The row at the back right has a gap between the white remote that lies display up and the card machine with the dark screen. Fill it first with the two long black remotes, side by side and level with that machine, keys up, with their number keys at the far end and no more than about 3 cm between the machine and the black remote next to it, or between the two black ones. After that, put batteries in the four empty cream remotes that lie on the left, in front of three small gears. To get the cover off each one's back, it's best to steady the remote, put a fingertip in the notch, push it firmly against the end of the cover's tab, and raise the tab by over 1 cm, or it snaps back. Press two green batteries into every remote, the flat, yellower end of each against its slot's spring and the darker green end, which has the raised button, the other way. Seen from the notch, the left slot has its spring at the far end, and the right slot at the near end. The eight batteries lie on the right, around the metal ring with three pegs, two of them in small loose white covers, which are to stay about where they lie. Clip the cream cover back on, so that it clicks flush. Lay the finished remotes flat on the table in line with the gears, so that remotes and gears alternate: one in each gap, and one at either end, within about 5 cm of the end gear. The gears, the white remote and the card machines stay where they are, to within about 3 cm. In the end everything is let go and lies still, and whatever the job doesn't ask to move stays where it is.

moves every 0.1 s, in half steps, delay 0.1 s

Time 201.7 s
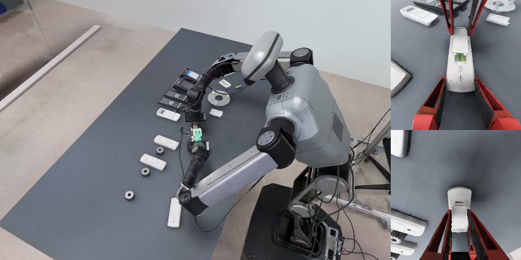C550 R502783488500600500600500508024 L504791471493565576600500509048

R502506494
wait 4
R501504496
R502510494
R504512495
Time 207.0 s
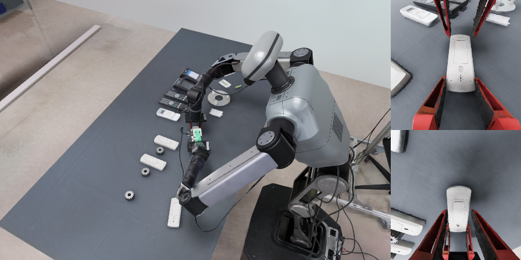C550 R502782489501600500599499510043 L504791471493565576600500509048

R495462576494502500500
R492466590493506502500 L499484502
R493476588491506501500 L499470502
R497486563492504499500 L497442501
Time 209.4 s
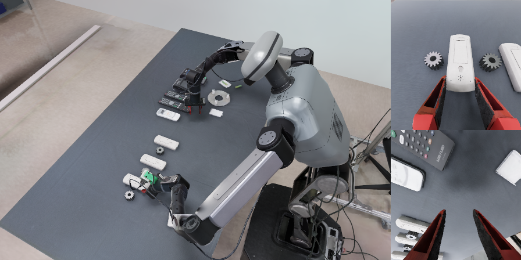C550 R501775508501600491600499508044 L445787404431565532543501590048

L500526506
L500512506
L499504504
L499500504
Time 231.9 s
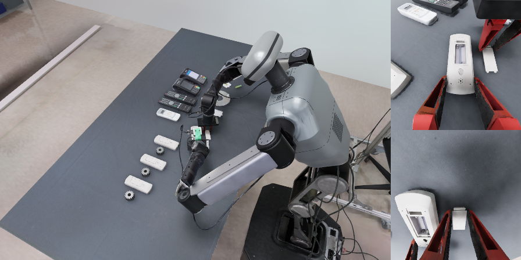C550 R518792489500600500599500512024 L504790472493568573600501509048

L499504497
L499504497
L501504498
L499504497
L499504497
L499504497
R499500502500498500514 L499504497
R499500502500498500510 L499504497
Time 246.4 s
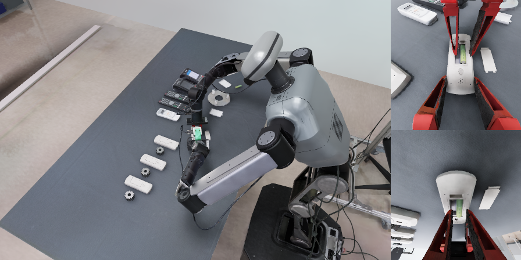C550 R505786481502596473600500509021 L504790472493568573600501509048

R518486498 L499504497
R528496499 L499504497
R525514500 L499504497
R519526500 L501504498
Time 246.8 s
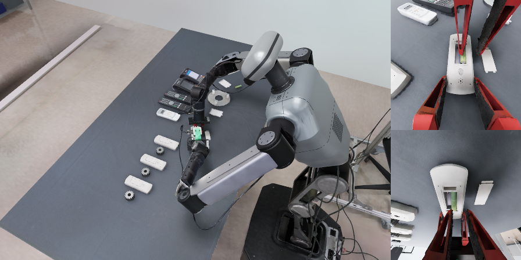C550 R508784480501596473600501510021 L504790472493568573600501509048

R520532496 L499504497
R524532491 L499504497
R531542490 L499504497
R537550490496502492500 L499504497
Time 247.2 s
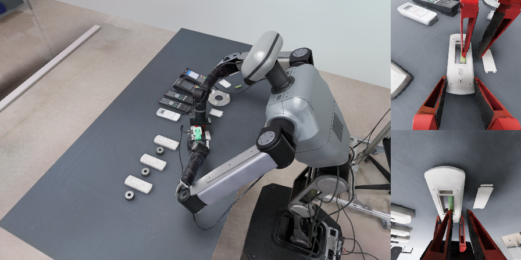C550 R508786480499597474599504510021 L504790472493568573600501509048

R540552488497502490500 L499504497
R544554488497502490500 L499504497
R542548489497502490500 L499504496
R543546487496502488500 L499504496
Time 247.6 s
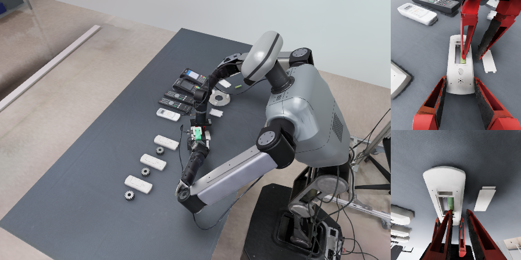C550 R508788480497597474599506510021 L504790472493568573600501509048

R543546487496502488500 L501504498
R543546487496502488500
R543546487496502488500
R543546487496502488500 L499504496
R543546487496502488500 L499504496
R543546487496502486500
R543546487496502486500
R536536489496502486500
R530528492496502486500
R520512496498502487500
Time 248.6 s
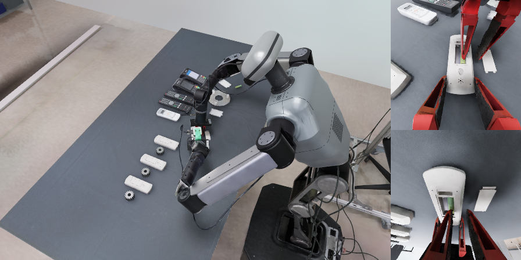C550 R508788480498596473599505510021 L504790472493568573600501509048

R509494499498502489500
R504480499499500491500
R498466499
R496466501
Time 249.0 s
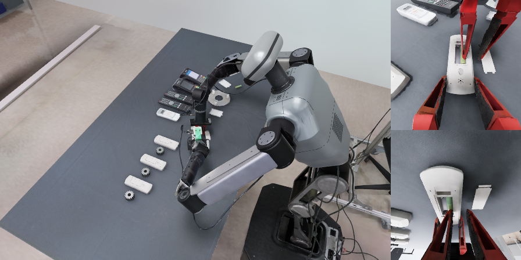C550 R509786481503596473600499509021 L505790472494568573600500508048

R493472502
R499484502
R503492499
R501496498
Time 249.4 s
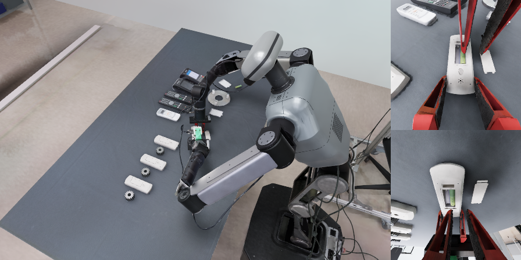C550 R508782481502596473600500510021 L505790472494567574600500508048

hold
hold
R503498499
R501498498
hold
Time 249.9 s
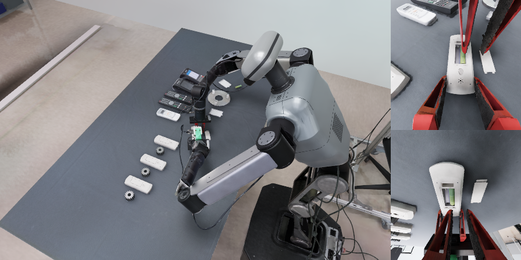C550 R508782480503596473600500510021 L505790472494567574600500508048

R499490508
R499482516
R507470547502492501500
R517462574502482501500
R543476608504464501500
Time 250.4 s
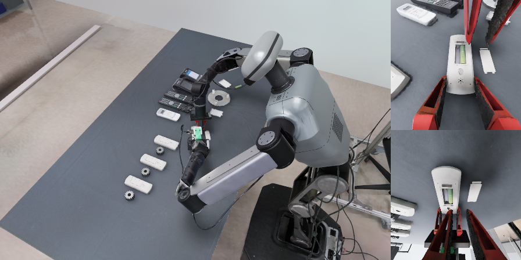C550 R510777486505596472598500518021 L505790472494567574600500508048

R564490628506450502500
R580504636504446499500
R584508635504444499500
R586508636504446499500
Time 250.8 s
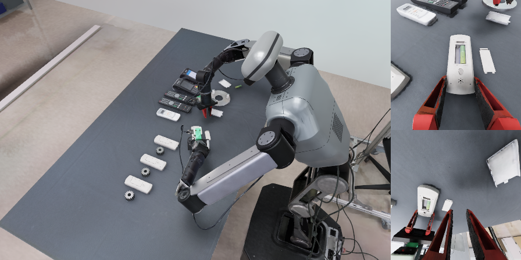C550 R523776509513597479582502558021 L505790472494567574600500508048

R589508635504446499500
R589508633504444499500
R589508633504444501500
R589508633504444501500
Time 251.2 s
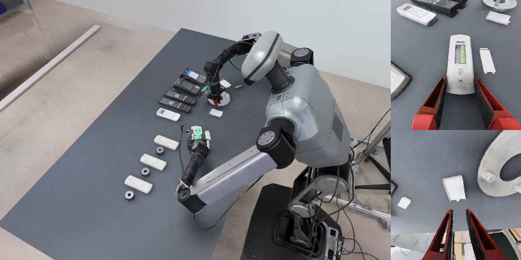C550 R538776532519597488547502588021 L505790472494567574600500508048

R591506633506446502500
R592506631506446502500
R593506630504444501500
R594506630504446501500
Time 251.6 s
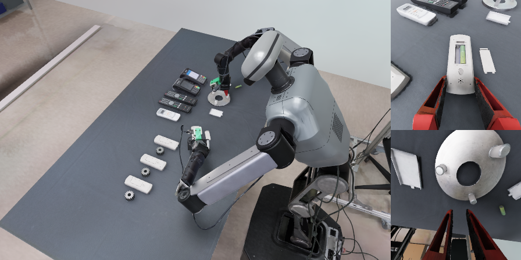C550 R554777556519598498503501600021 L505790472494567574600500508048

R593506630504448501500
R585506616502454501500
R578506603502462501500
R560516576502472501500
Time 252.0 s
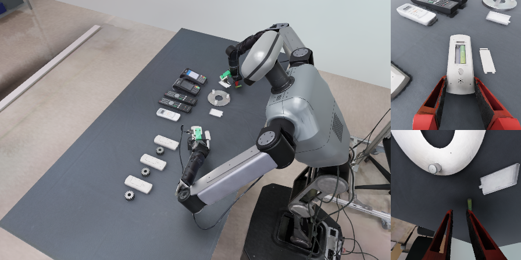C550 R568778577516599505465501594021 L505790472494567574600500508048

R548526557502482501500
R528530529500492500500
R513530506
R503518499
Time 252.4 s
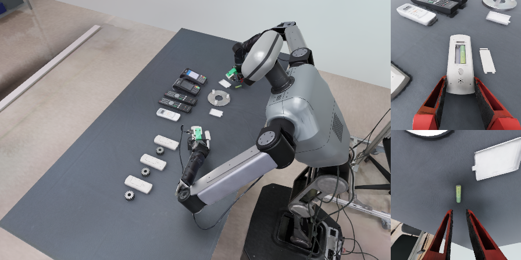C550 R574782585515599507458500591021 L505790472494567574600500508048

R499510496
R499506497
R499506497
R498504499
R498504499
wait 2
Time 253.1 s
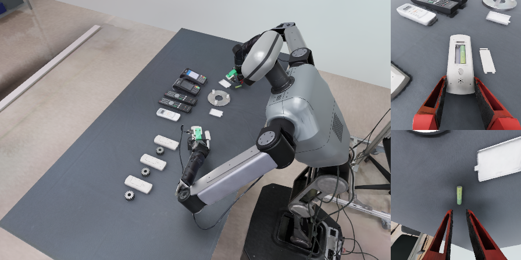C550 R574783585515599507458500591021 L505790472494567574600500508048

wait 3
R492506497
R484510492
R467522484501498498500
R459530479500496500500
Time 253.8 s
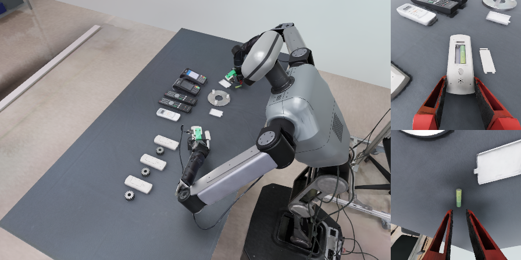C550 R571785584515599508458500591021 L505790472494568574600500508048

R469532481
R486530487
R498526495
R503522499
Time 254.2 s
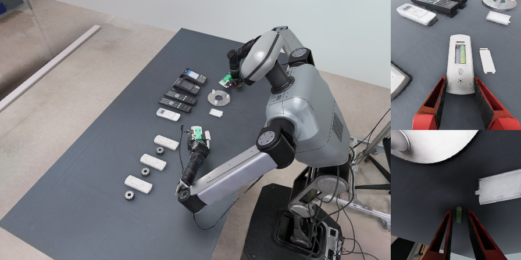C550 R567790582515599507456500590021 L505790472494568574600500508048

R503512499
R503504499
hold
hold
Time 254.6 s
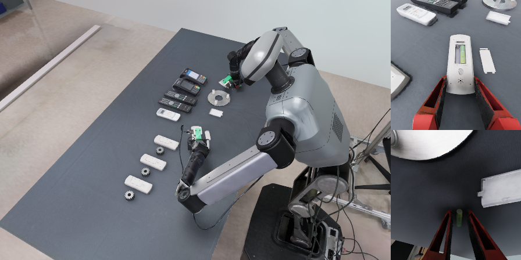C550 R567792582515599508457500590021 L505790472494568574600500508048

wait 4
R500500500500498500484
R500500500500498500484
R500500500500500500492
hold
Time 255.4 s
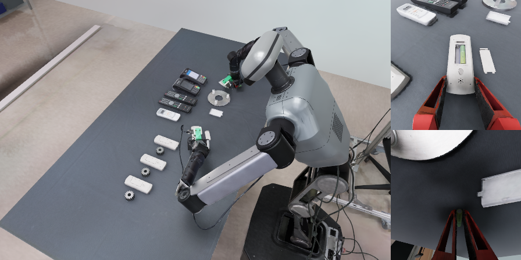C550 R567792582515599508457500590009 L505790472494568574600500508048

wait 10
R502486501
R502470501
R496440494500504500491
R490412492500510500491
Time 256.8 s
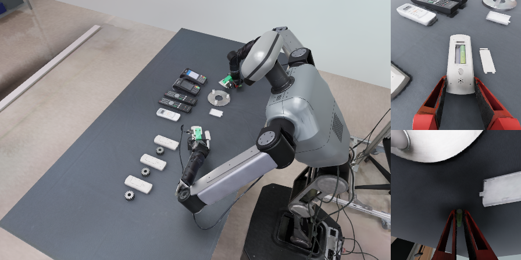C550 R567788580516598507456501590009 L505790472494568574600500508048

R457428453500532506491
R426456415500554511491
R409480384498558512491
R401492370496556511491
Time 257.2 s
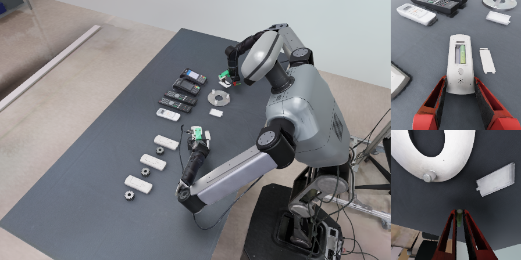C550 R558779568513599502493499600009 L505790472494568574600500508048

R403494371499556510491
R403496371500556511491
R404496369500554511491
R406494370502554511491
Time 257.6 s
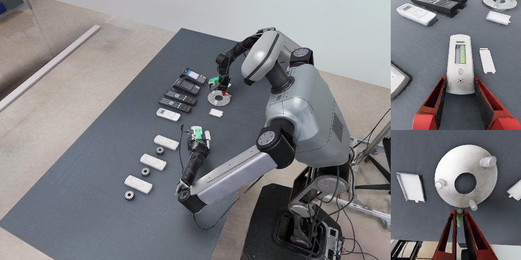C550 R541778545507600498539499592009 L505790472494568574600500508048

R407494370503556510491
R406494368503554510491
R407496366506554508491
R406494363507556509491
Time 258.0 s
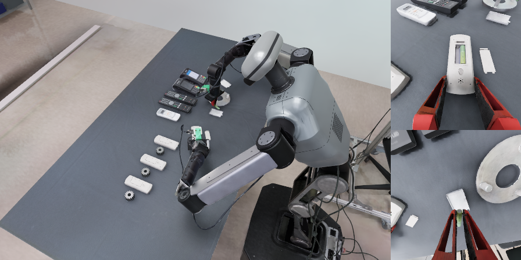C550 R525778523501600500577499564009 L505790472494568574600500508048

R408494362506554506491
R411492361506552506491
R419494374507548505491
R427494381507540505491
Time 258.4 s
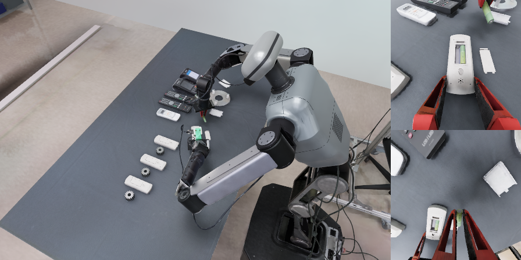C550 R509778501500600506597499525009 L505790472494568574600500508048

R447506410505530504491
R464518428504520501491
R482522460500508500491
R496524482
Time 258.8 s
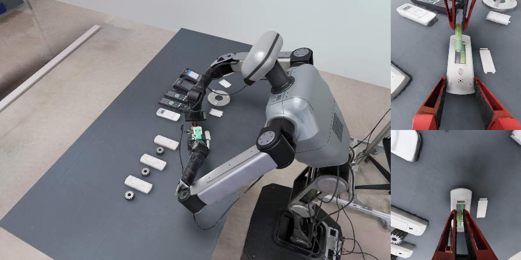C550 R501781488499600509600500509009 L505790472494568574600500508048

R502516494
R500508500
hold
hold
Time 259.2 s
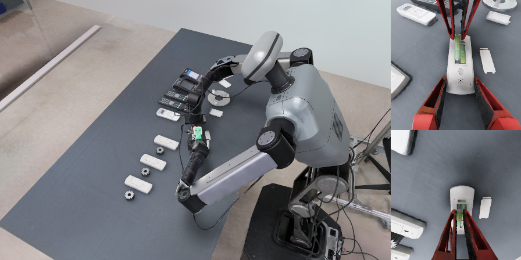C550 R501783487500600508600500509009 L505790472494568574600500508048

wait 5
R501506504
R504514508
R506520502
R506524496
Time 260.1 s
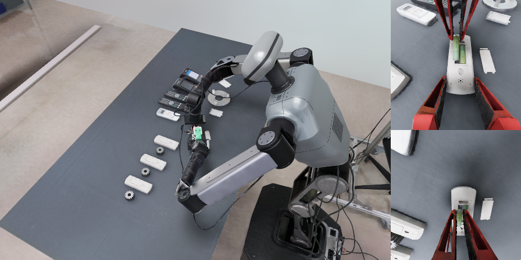C550 R501784488499600508600501509009 L505790472494568573600500508048

R505516491
R504510489501502498491
R501502490
R501500492
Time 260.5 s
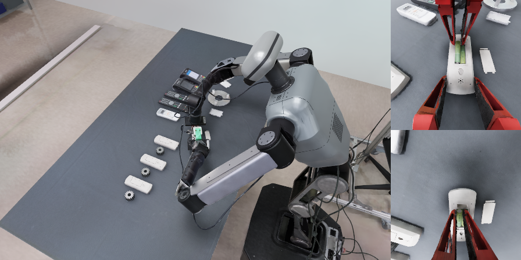C550 R501786488500600509600499508009 L505790472494568574600500508048

R502500494
hold
hold
hold
hold
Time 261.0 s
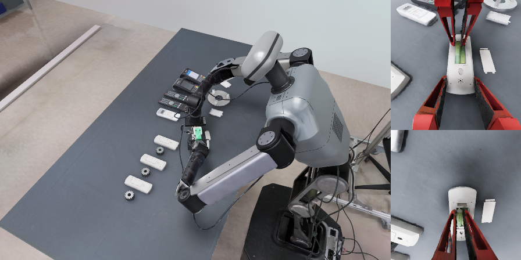C550 R501786487500600509600499508009 L505790472494568573600500508048

hold
R501500498500500500514
R501500498500500500513
R500500500500500500510
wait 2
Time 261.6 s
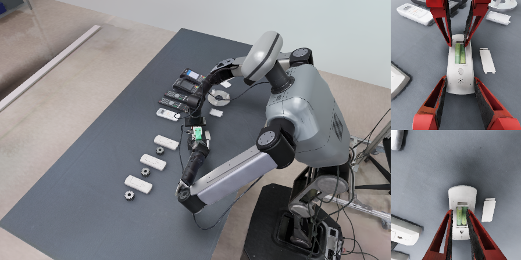C550 R501786487500600509600499508021 L505790472494568573600500508048

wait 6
R500490500
R499480502
R482482502
R465488503
R472506501
